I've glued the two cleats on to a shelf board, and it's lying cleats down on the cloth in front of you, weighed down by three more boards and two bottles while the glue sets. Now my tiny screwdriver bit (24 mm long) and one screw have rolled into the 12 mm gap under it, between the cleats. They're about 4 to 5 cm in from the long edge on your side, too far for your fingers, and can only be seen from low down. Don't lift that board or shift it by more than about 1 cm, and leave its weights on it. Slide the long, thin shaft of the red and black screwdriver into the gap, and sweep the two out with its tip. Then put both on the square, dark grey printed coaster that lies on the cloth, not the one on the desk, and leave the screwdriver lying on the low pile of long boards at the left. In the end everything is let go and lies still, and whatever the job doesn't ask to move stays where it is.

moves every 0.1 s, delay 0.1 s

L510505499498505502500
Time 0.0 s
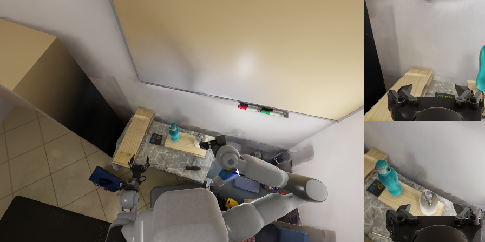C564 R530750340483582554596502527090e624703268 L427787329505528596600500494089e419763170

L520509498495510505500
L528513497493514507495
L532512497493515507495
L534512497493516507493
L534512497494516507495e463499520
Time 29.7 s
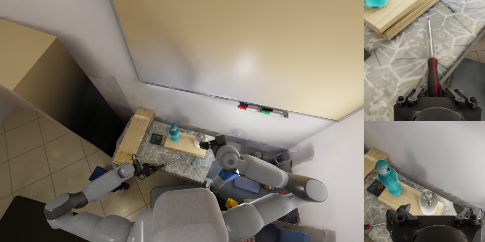C564 R530750340483582554596502527090e624703268 L443833313550583526547499412025e356723240

L468499489500481500490
L470498491500482500490
L471499492499482500490
L491500501499488501490
L511502510499495502490
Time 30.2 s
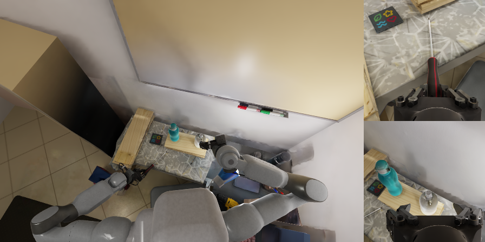C564 R530750340483582554596502527090e624703268 L427834309537584539573500431025e353718231

L525500520
L525499524
L523498528500500500490
L523499528
L500500500500500500490
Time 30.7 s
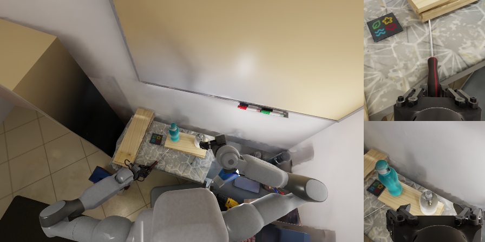C564 R530750340483582554596502527090e624703268 L436834316537585539573500432025e355723236

L500500500500500500490
L507501507
L500499505
L499499503
L500499503
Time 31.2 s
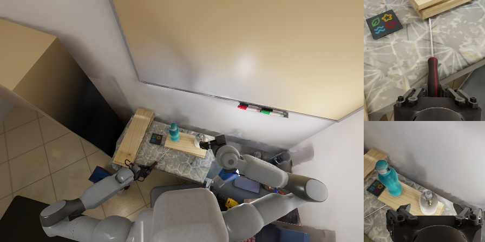C564 R530750340483582554596502527090e624703268 L436835315536585538573499432025e355724236

L501499502
L501499501
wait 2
L498497500499500501490
L496494499
L502495505
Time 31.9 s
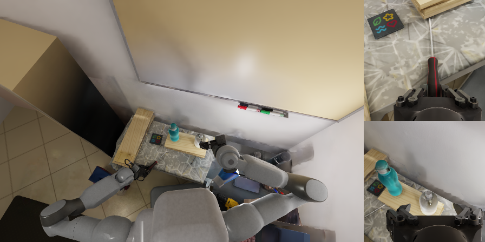C564 R530750340483582554596502527090e624703268 L435834316535586538573500432025e356724237

L508498510499500501490
L513500514
L514499516
L514501517e506505522
L517501520e508505527
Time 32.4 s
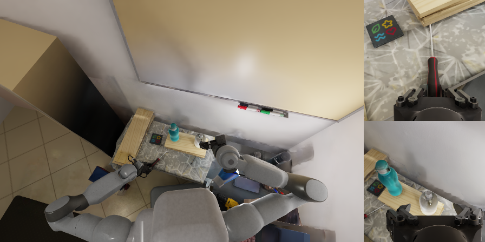C564 R530750340483582554596502527090e624703268 L441833322535586537573499432025e358727243

L517501521
L517503520
L512502519499505500490
L506501520500508500490
L494501519500511502490e503485524
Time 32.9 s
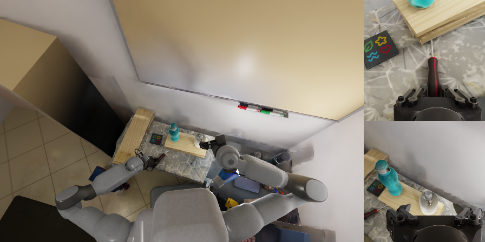C564 R530750340483582554596502527090e624703268 L449833332537586534569499427025e363729254

L493502514500513501490e502481524
L489501515500514502490
L489502514500514501490
L492502512500514501490
L494502510500513501490
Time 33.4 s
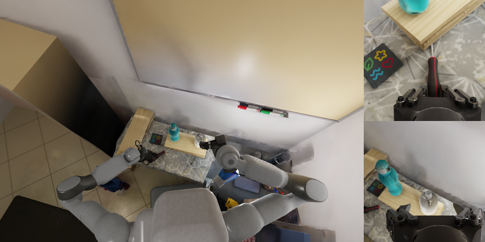C564 R530750340483582554596502527090e624703268 L446834338544587523548499412025e365723264

L496501508500513501490
L496501508499514501490
L495502508499514501490e509492519
L495502509500514502490
L495502504500514502490
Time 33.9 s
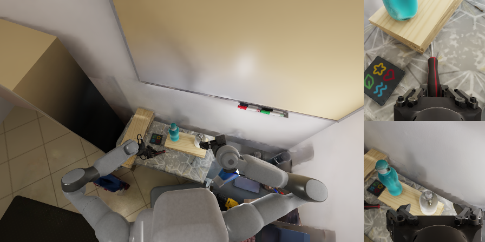C564 R530750340483582554596502527090e624703268 L446833342547587511524499403025e369720272

L498502500500514502490
L498503494500510502490
L500502490500507501490
L500502484499505501490
L500501483499504501490
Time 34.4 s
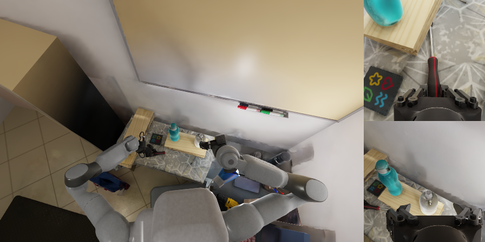C564 R530750340483582554596502527090e624703268 L446834340547588504508500400025e371718276

L500501482499503501490
L501501482
L501502482500502501490
L500502482500503501490
L500501482
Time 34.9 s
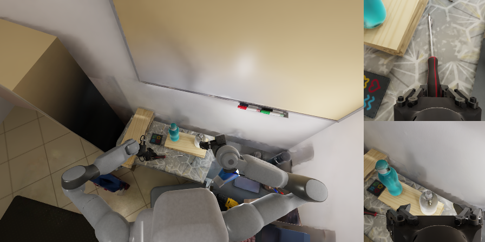C564 R530750340483582554596502527090e624703268 L447834332546589502503500400025e369717273

L499501485499502501490
L500501487
L500501489e496504492
L499501489e496504491
L500502489
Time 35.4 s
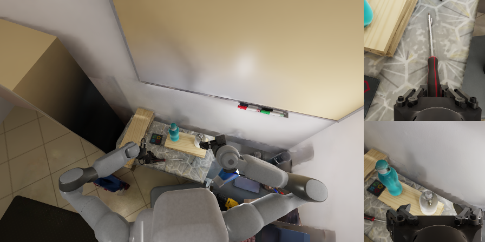C564 R530750340483582554596502527090e624703268 L446834327545589501502500400025e367717271

L500501490
L499502491
L499502493
L499502495
L499502496
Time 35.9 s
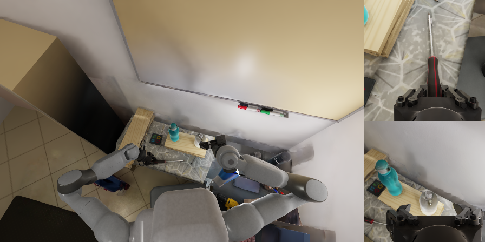C564 R530750340483582554596502527090e624703268 L447833325545589501502500400025e366717269

L499502497
L499502497
L499502497
L499502498
hold
hold
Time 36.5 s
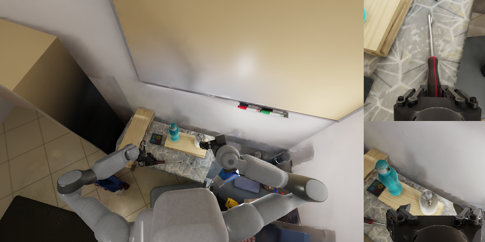C564 R530750340483582554596502527090e624703268 L446834325545589500502500400025e365717268

hold
L492494500500499500490
L484488501500498499490
L473484505501497498490
L469484507501498498490
L472486508501498498490
L471488511
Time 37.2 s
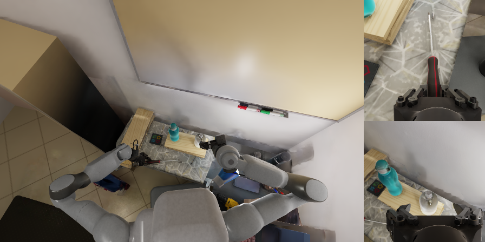C564 R530750340483582554596502527090e624703268 L433828325547588501505499400025e361713261

L467490510
L463491512
L463492512501497500490e495500487
L463492513501496500490e495501487
L464493511500495500490
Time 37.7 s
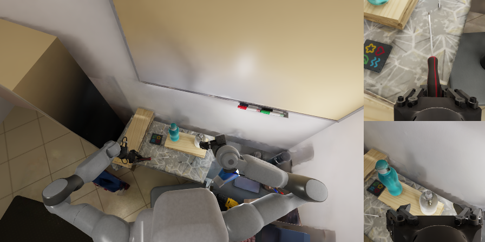C564 R530750340483582554596502527090e624703268 L416825330547588503508499400025e358711256

L464494513500490500490
L464494516501485500490
L475496512501489500490
L483498509501489500490
L485498511500485500490
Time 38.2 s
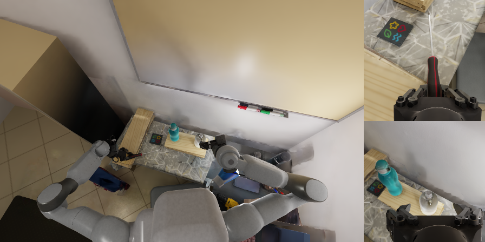C564 R530750340483582554596502527090e624703268 L404824335546588512526499403025e356711252

L481498512500482500490
L484499513501482500490
L483499511501482500490
L485499510500482500490
L485499511500482500490e499506490
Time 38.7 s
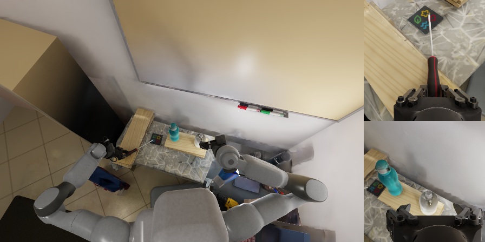C564 R530750340483582554596502527090e624703268 L394824340539588526556499417025e355711247

L486499512500482500490e499507491
L485498511501482499490
L486498511501483499490
L491499507500490500490
L494500506500492500490
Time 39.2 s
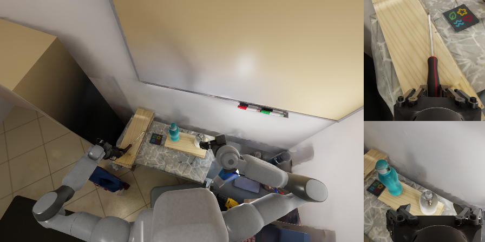C564 R530750340483582554596502527090e624703268 L387825345530589535577499436025e354713244

L493501508500490500490
L493502507500491500490
L497500506501495500490
L499502504
L500504503500498500490
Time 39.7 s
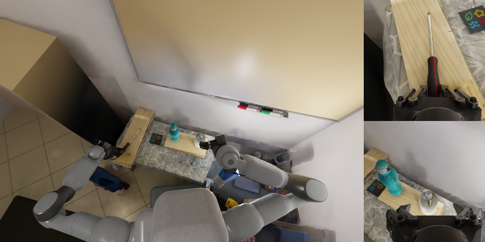C564 R530750340483582554596502527090e624703268 L384826347525589539584500446025e354714244

L501506503
L501506503
L500504503500499500490e501497508
L500502503e501496507
L500499503
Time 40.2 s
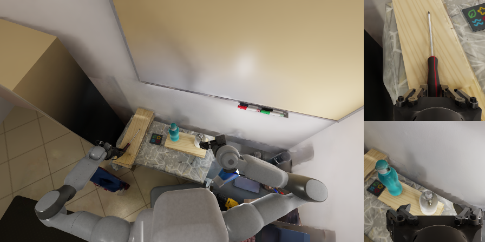C564 R530750340483582554596502527090e624703268 L384829347524589539585500448025e355714245

L500499503
L500499503
L500499502
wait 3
L500499501500500500520
L500500501500500500520
L500500501500500500517
L501500500500500500506
